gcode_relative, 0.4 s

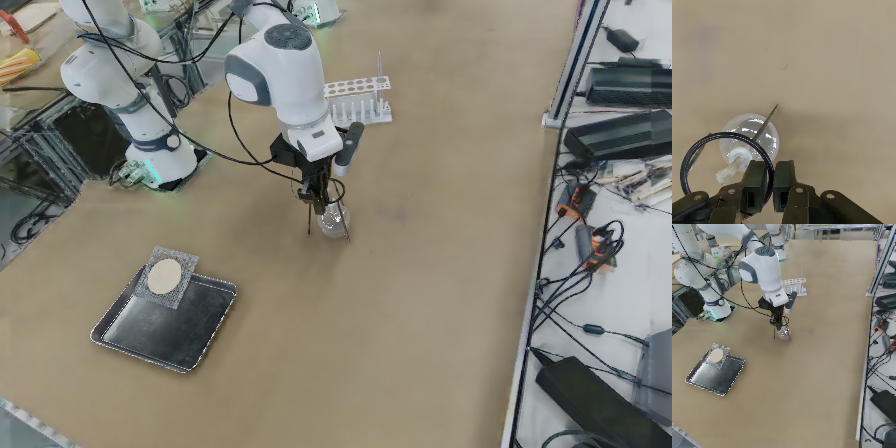R 552 -88 122, 0 0 -100, 12 -99 0, 7. Camera 883 -588 737, -34 56 -75, 91 41 -11

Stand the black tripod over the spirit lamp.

G91 G1 X0.1 Y-0.4 Z0.2 A0.0 B0.0 C0.0 S0.2
